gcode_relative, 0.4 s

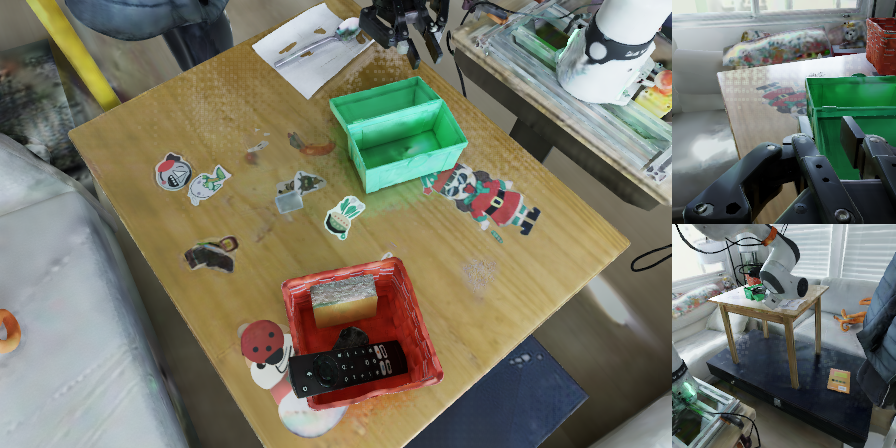R 490 -71 78, 33 92 -19, 94 -34 -1, 28. Camera 893 242 548, -28 -35 -89, -78 62 0

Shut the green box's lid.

G91 G1 X3.7 Y10.1 Z-17.4 A-0.4 B0.2 C0.3 S27.6
